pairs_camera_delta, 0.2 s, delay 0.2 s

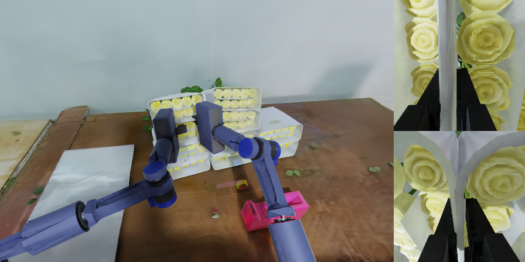R -6 -45 684, -45 -30 84, 12 91 39, 7. L -89 -29 674, 2 -41 91, 11 91 41, 7. Base. Camera 674, 1 -74 -67

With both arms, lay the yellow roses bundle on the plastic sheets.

R: position x=-4 y=-14 z=-21 rotation rx=-0.4 ry=+0.1 rz=-0.1 grip=-7 | L: position x=-4 y=-14 z=-22 rotation rx=-0.3 ry=-0.2 rz=+0.1 grip=-7 | base forward=+0 left=+0 turn_left=+0.0
